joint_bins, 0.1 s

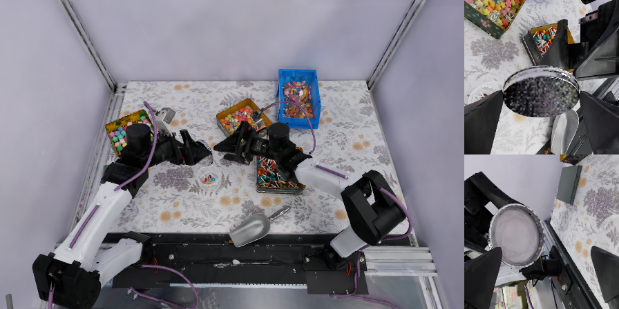R joints 35 91 50 29 -34 65, 288 49 209, 34 92 -18, 24 -27 -93, 98. L joints -17 57 48 -15 31 -26, 271 125 245, 62 -70 -35, -44 -68 59, 85. Camera -157 3 960, 50 2 -87, 1 -100 -2

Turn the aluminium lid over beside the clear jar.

147 124 122 129 168 113 255 120 144 149 103 112 108 190
